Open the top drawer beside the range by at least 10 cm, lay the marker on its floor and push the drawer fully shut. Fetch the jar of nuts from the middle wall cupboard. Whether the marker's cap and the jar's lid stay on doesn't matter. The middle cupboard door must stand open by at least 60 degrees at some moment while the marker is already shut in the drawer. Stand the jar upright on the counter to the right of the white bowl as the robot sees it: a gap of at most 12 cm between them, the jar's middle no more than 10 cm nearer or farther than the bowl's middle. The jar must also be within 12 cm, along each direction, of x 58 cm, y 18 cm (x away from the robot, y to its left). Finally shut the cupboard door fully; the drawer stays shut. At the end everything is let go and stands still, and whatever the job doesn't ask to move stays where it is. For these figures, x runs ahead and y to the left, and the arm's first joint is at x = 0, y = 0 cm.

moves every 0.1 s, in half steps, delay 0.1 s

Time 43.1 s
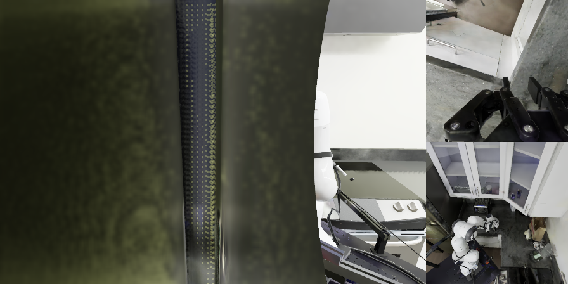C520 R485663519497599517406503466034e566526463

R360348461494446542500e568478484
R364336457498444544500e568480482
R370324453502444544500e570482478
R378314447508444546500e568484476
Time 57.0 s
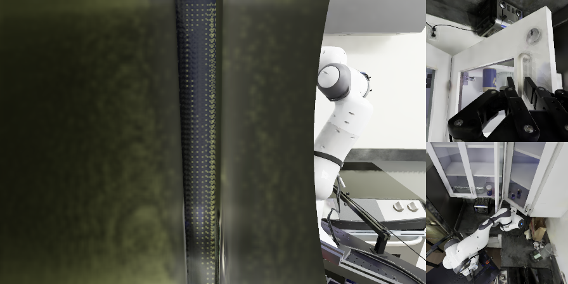C520 R495552536424551460546500411022e612524462

R562502518500506498500
R584502514500508498500
R580502502500506500500
R586502480496516502507
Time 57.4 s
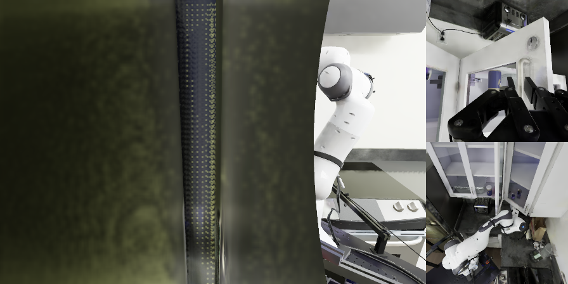C520 R503552542422552465542501409022e615525460

R588504460494524502507
R578506452496526502505
R554506426498530502507
R532510404498532502507
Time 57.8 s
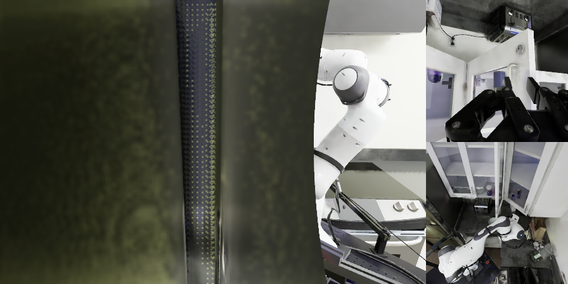C520 R515551539418551474530500405029e625529450

R514514396500530502507
R500520388500528500506
R492522390500526500506
R484526390500526500505
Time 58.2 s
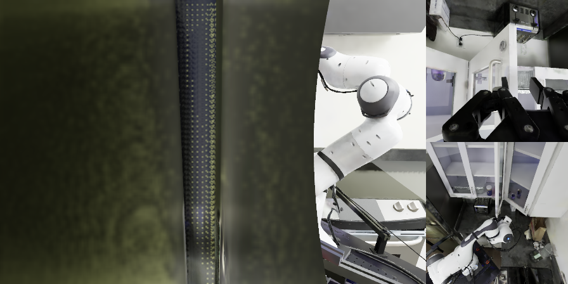C520 R515550526415550485517500402043e634535435

R490524420500520500500
R478524426498518502507
R466522430498518502507
R450522426496520502505
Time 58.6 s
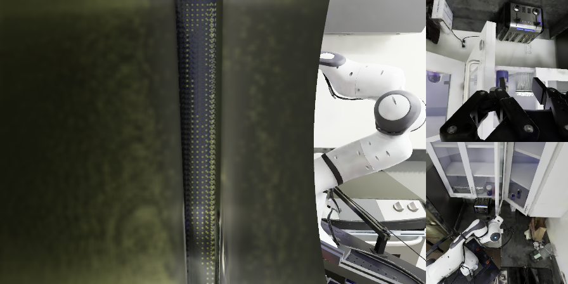C520 R511552514414551493509501400050e638541425

R434522434496518502506
R424524448498514502506
R418524462498512502500
R410524476496508502500
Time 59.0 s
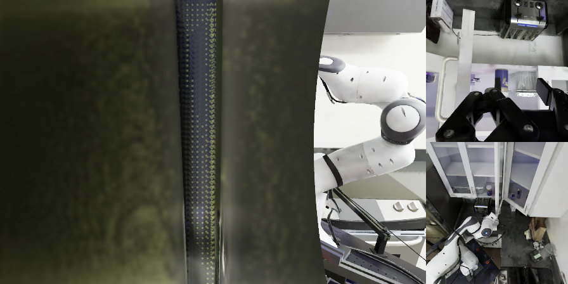C520 R500553505414551499503502400055e638542422

R402524488496506502500
R396524498
R420520502
R416514506496500498508
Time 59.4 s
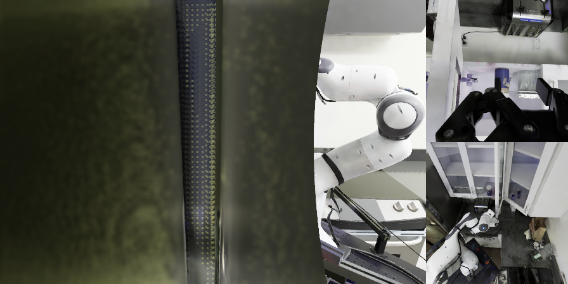C520 R488556503414550500500501400055e634538426

R410508506496500500508
R398506506498500500506
R416508506
R412512506500498500504
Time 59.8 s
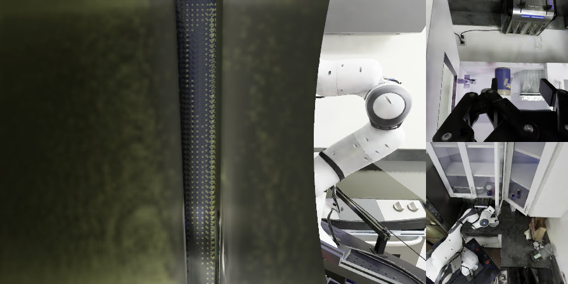C520 R476557503414551500500500400064e626531433

R408510508
R396510506
R416510506
R412512506500498502505
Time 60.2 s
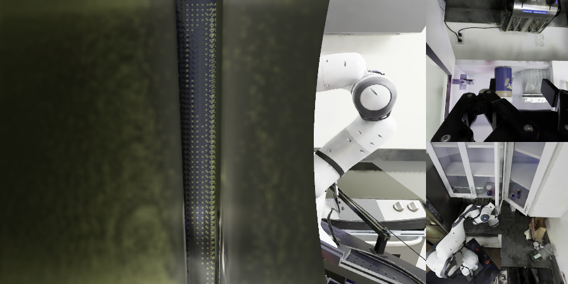C520 R465558503414551499501499400068e618527439

R406512508500498502505
R396512508
R416510506
R412512506
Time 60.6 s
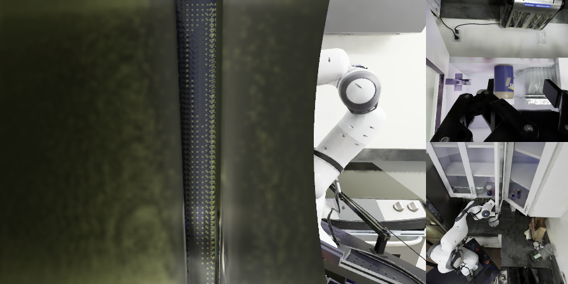C520 R453559503414551498501499400073e608523444

R412512506
R412510506
R416512506
R438510506
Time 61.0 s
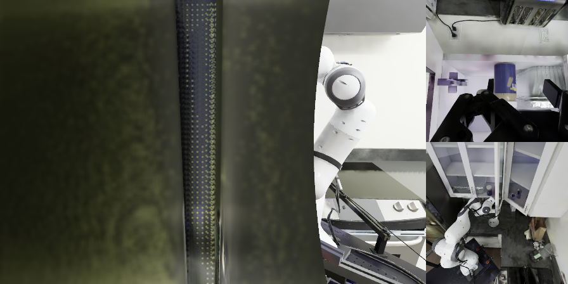C520 R443560503414551498501499400073e600522448

R446510506502498502507
R454508504502498502507
R456506504502500502505
R460506502
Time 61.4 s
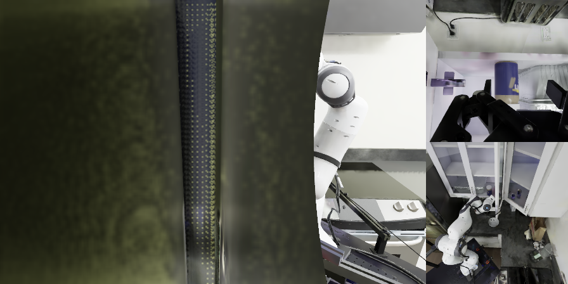C520 R438560504414551498502499400080e595521450

R462508502
R466510502
R466510502
R468510502
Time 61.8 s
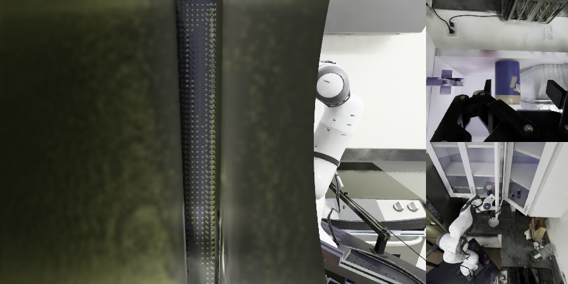C520 R435560504414551498502499400080e592521451

R472508500
R478508500
R484506500
R488506500
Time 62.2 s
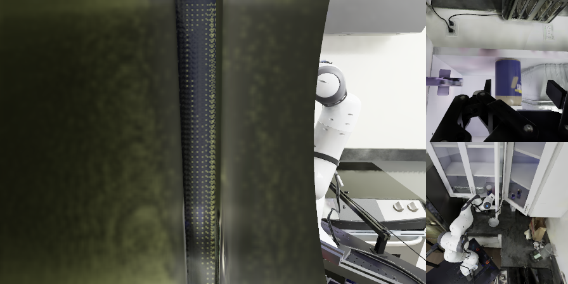C520 R433561504414551498502499400080e590521452

R490506500
R490508500
R490508500
R492506500
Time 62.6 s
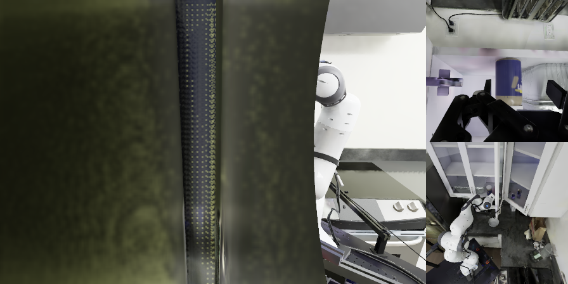C520 R432561504414550498501499400080e589521452

R496502502
hold
hold
hold
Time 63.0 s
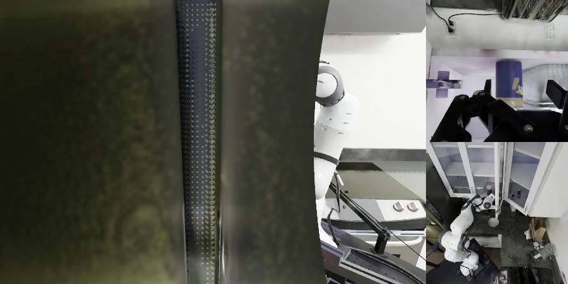C520 R431562504414550498501499400080e588521452

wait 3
R482500500
R460500498
R432502498
R410504498
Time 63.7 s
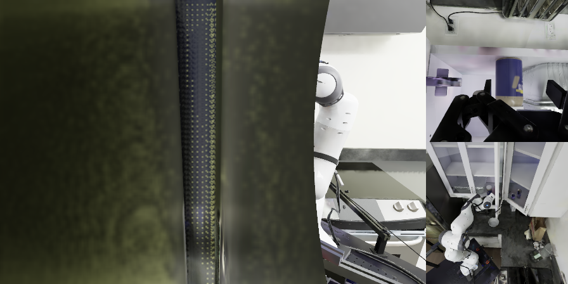C520 R428561503413550498502500400080e585522453

R398510500
R394512502
R398516502
R404516504
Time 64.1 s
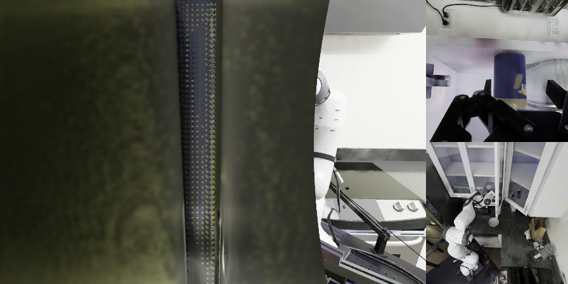C520 R414563503413550498503500400080e574524457

R412516504
R418516504
R428514502
R434514502
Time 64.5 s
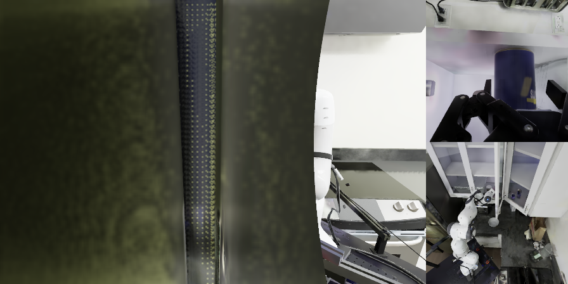C520 R404565503413550498503500400080e565526460

R448510500
R458508502
R472504502
R482500500
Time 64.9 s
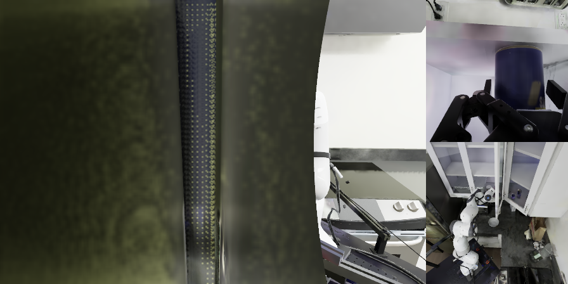C520 R398567503413550498503500400080e560528461

R490500500
R492500498
R494500498498502496460
R494502498498502496460
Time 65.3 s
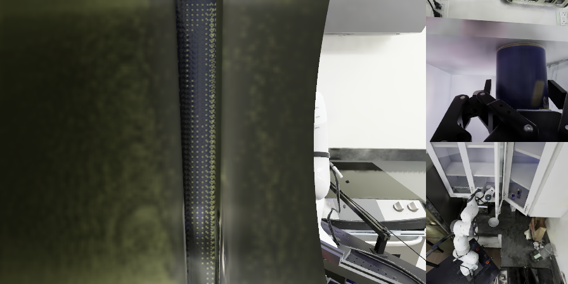C520 R397566503413550498502500400073e559529462

R496502498498502498460
R498504498498500498460
R498504500498500498460
R500504500500500498460
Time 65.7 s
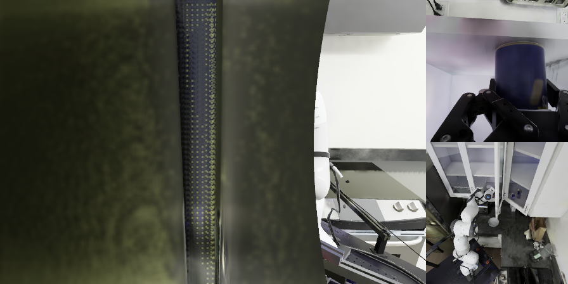C520 R397566503414550498502500400068e558529462

hold
hold
hold
hold
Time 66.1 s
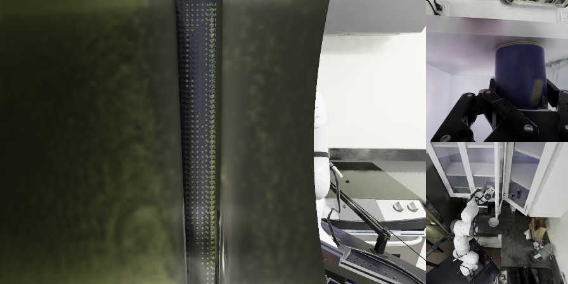C520 R397566503414551499502500400068e558529462

R502496500
R504488500
R522478502
R542466504
R570462506
R600458504
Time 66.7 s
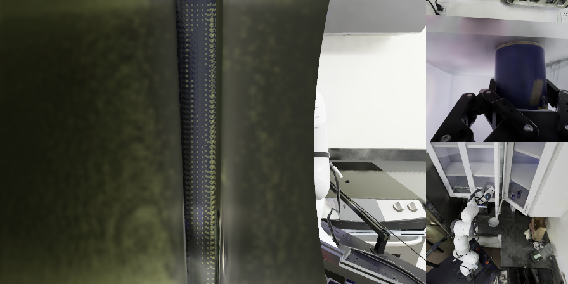C520 R399565505414551499501500400068e561528461

R598462498
R606466490
R602472486
R598476484
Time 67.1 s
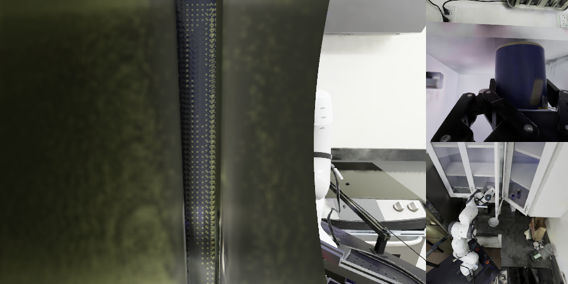C520 R408562505414552500500499400068e568525459

R586478486
R578480488500494504490
R570480488500494504490
R564480490500494504490
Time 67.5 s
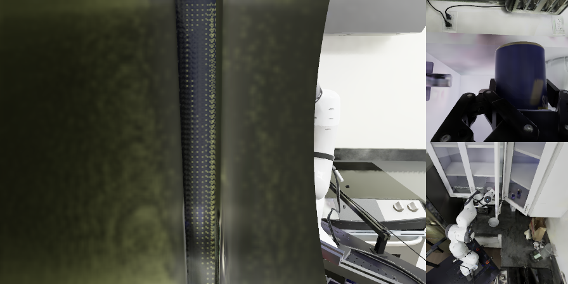C520 R414562505414552499500499400068e573523457

R558480490
R554478490
R552478490
R552478490
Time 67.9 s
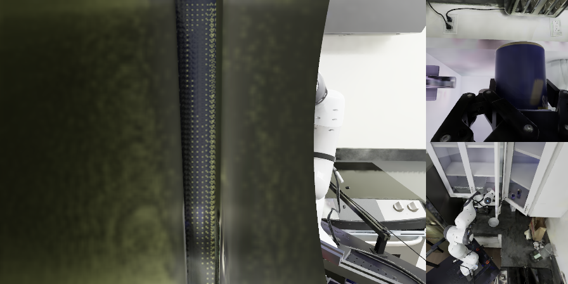C520 R418562505415552499500499400068e577523456

R548478490
R542478490
R536478490502496504490
R532478490502496504490
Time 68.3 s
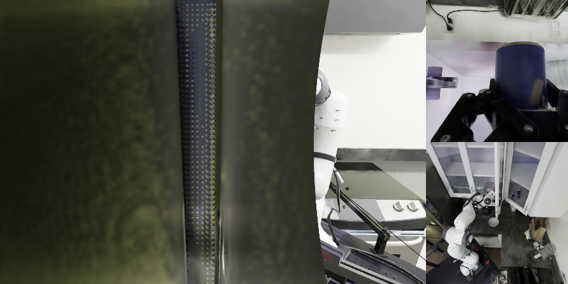C520 R420562505415552499500499400068e579522455

R530480490502496504490
R526482492
R520486494
R512492496
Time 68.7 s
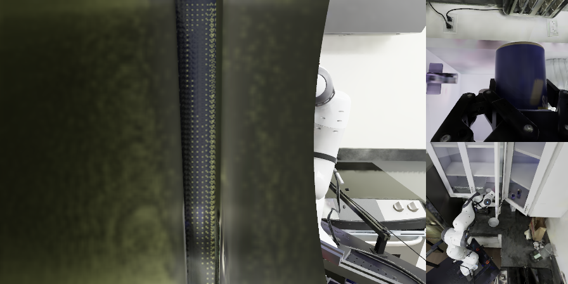C520 R424559504414551498502500400068e582522454

hold
R496504500
R494504502
R492504502
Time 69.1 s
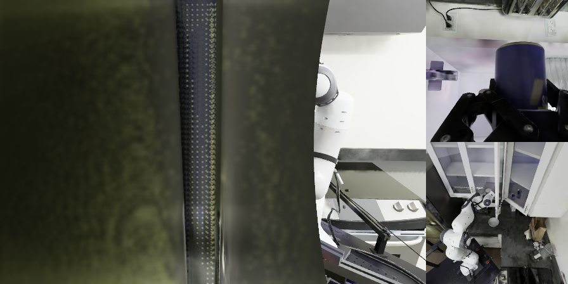C520 R425559503414551498502500400068e584522454

R492500502
R492500502
R492500502
R492500502
R492500504
R492498504
R494496504
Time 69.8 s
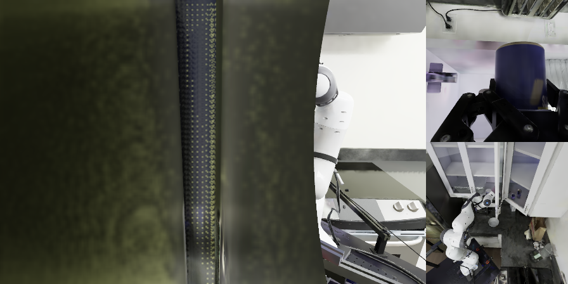C520 R425560503414551498502500400068e583522454

R494494504
R494494504
R496496502
hold
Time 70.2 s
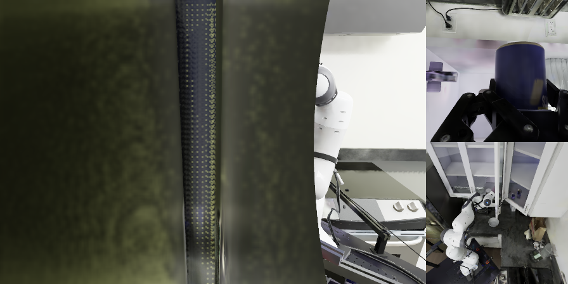C520 R424559503414551498502500400068e583522454

hold
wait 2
R512514496
R524528492
R544550484
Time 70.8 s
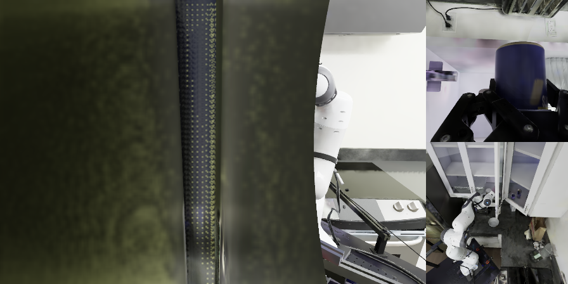C520 R424560503414550497502499400068e583522454

R562568478502500500490
R572570474
R582570468502498500490
R590568468
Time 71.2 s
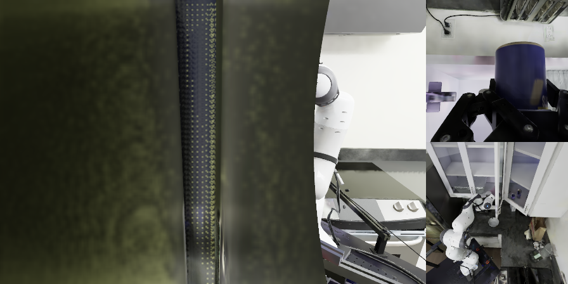C520 R429570502414550497503498400068e585521453

R596570468
R580550474
R580552476
R582556478
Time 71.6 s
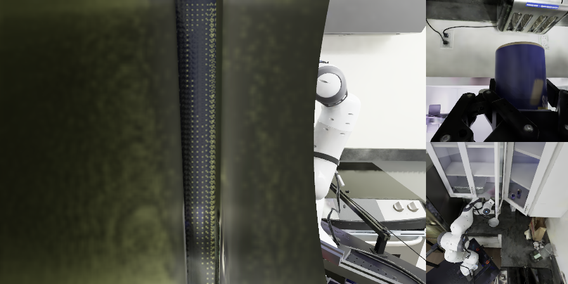C520 R438580499414550496503498400068e591521451

R588566478502498500490
R576552482
R578552482
R580554482
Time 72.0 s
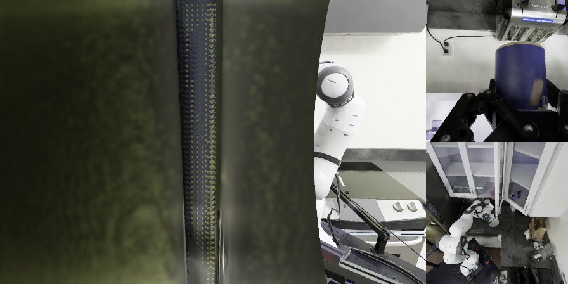C520 R446589498414551496503499400068e596521450

R586562480
R574548482
R576550482
R576552480
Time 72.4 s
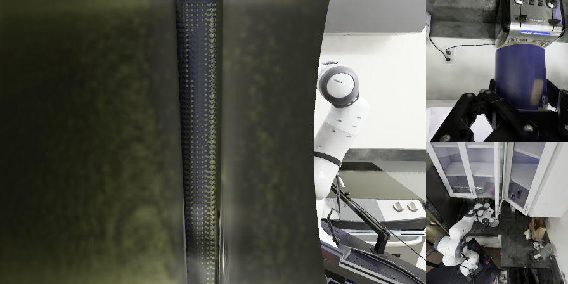C520 R454598497414551497503499400068e599521450

R584560478
R570546480
R572548480500494502490
R572548480500492504490
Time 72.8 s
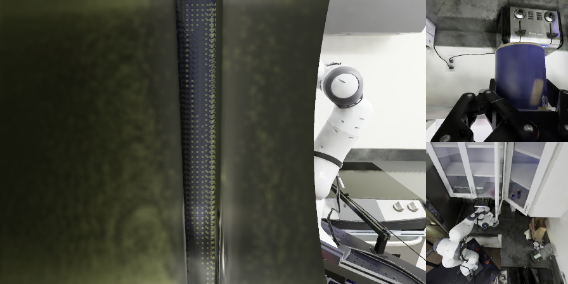C520 R462607497415553498502500400068e602522449

R578558480498492506490
R566542482498494506490
R566546488498494506490
R564548494498494506490
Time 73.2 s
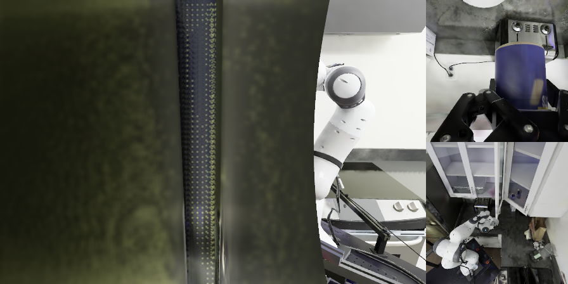C520 R469615497415553497503500400068e604522449

R568560500498492506490
R556544498498494506490
R552548508498492506490
R546554516498492506490
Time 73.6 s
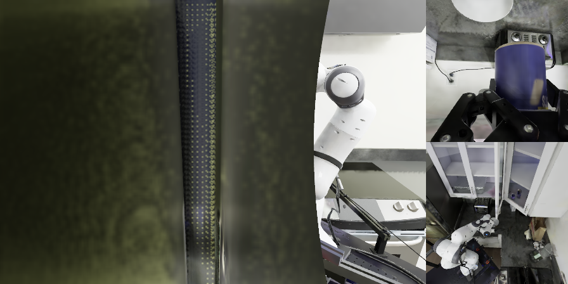C520 R476624499415553496505500400068e603522450

R546566526498490506490
R538556520498492504490
R532560528498490502490
R524560534498488502490
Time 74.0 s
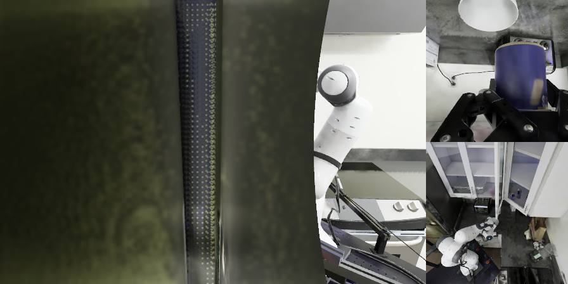C520 R481631504414551494507500400068e600522453

R522566544498486502490
R516552538498488502490
R510552546498488500490
R504552552498486500490
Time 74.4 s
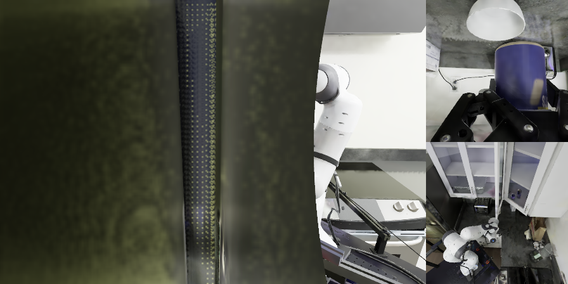C520 R484640513414551491511500401068e590522459

R500554562498486500490
R502546548498488500490
R500550552498486500490
R498550554498484500490
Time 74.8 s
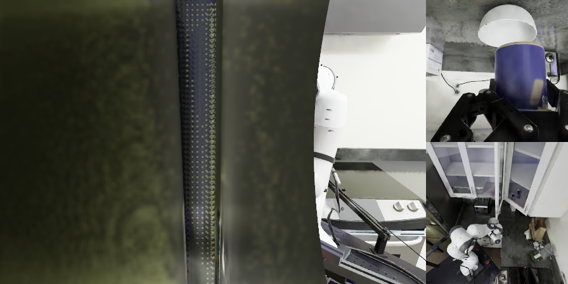C520 R483645521414550489513500401068e581523466

R498552564498484500490
R500542550498488500490
R498548550498486498490
R496552550496484498490
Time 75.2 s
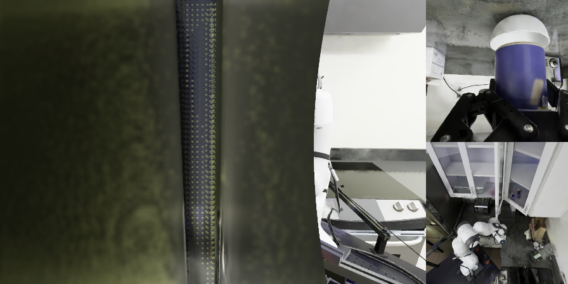C520 R482652531415550486517501401068e571527474

R496556556496482500490
R490568556496482500490
R486580552498482498490
R482582540498482498490
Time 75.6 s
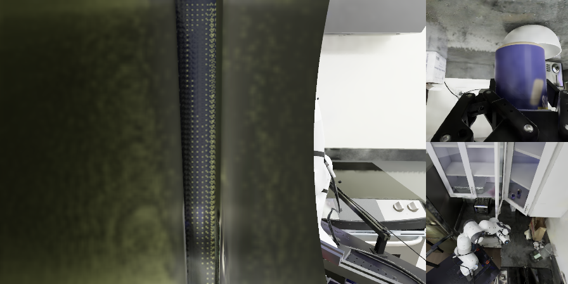C520 R480659541415550482522501402068e562534483

R472584514496480498490
R464584492496480498490
R464572480496482500490
R468564474496486500490
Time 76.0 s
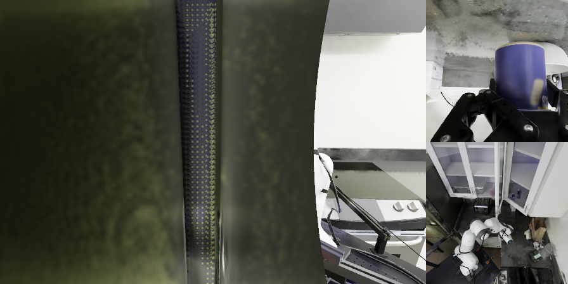C520 R475672543418551476529500404068e552543491

R476552476496490502490
R482540482498494502490
R490522486498496504490
R494516488
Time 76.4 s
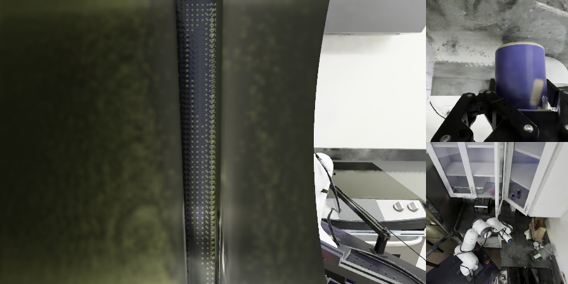C520 R472681541419552472532500405068e547549494

R498512488
R498512486
R500512486
R500508486
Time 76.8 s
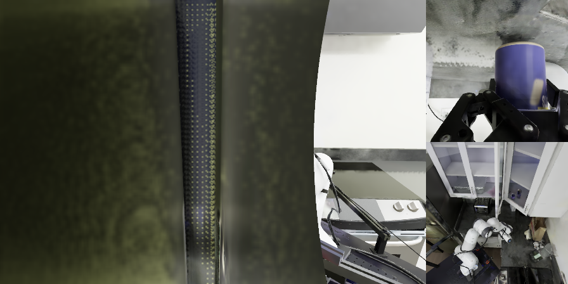C520 R470684541419552472533500405068e545552495

R500506486e488508496
R500506486e486508496
R500508486
R502506486
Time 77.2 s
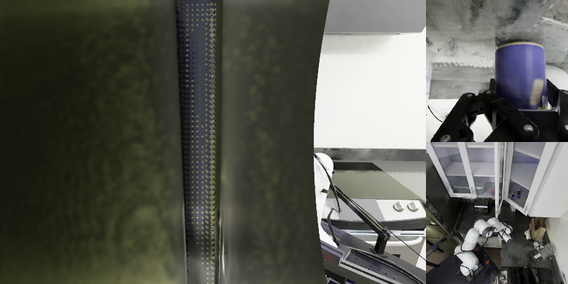C520 R470686540419551472532500405068e544553495

R504502488
R506502488
R508502486
R508502486
R508502486
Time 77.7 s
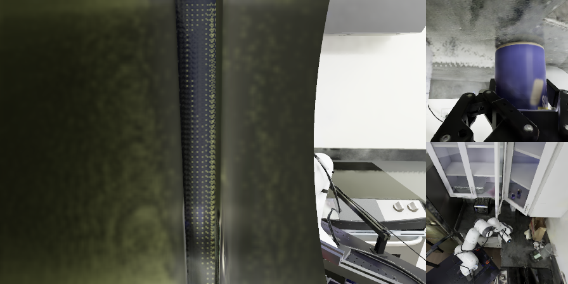C520 R469686540418550472532500405068e543554495

R508502486
R508502488
R508502490
R508502490
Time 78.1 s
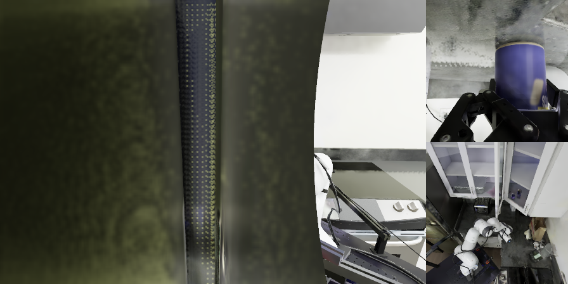C520 R469686540418550471533500406068e543554495

R506502492
R506502494
R506502494
R506502494
R504500498500500498514
